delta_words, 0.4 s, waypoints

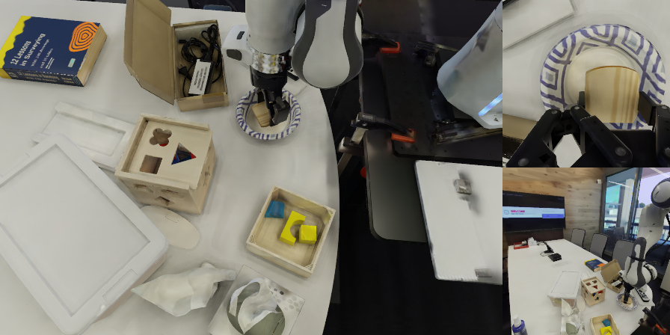R 33 630 456, 1 100 0, 41 0 -91, 63. Camera 679, -1 90 45, 100 1 0

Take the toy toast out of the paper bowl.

R left 21 up 44 near 41 cw 10 close 40
